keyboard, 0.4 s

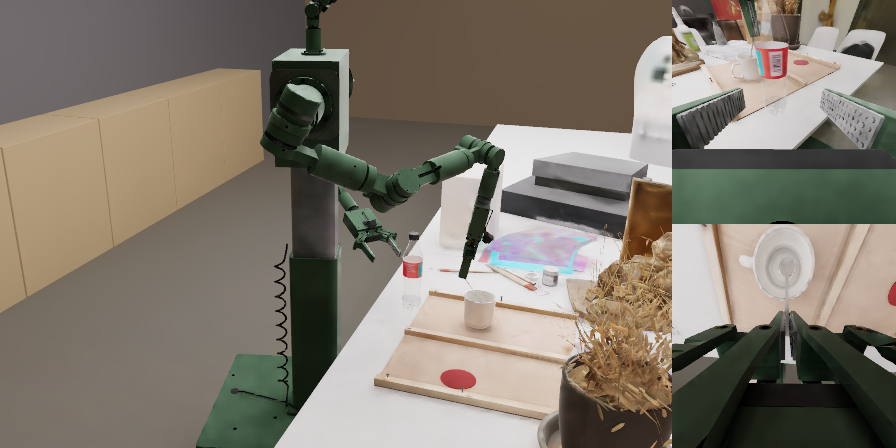R 360 794 1779, -18 98 4, -23 0 -97, 4. L 159 831 1976, 44 38 -82, -88 0 -47, 85. Base. Camera 959, 0 34 94, 100 0 0

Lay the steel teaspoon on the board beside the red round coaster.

R> a18 r57 s65 k2 l10 x4 B 0 0 0.2
